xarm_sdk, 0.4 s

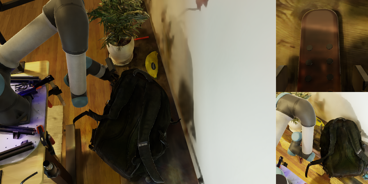R 511 198 335, 60 10 -80, 16 -99 0, 63. Camera 469 -583 1333, 11 56 -82, 98 -20 0
arm.set_servo_cartesian([510.7, 198.0, 335.0, -179.8, -37.1, 9.3])
arm.set_gripper_position(633)

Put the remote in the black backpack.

arm.set_servo_cartesian([512.7, 198.8, 329.2, -180.0, -37.8, 9.2])
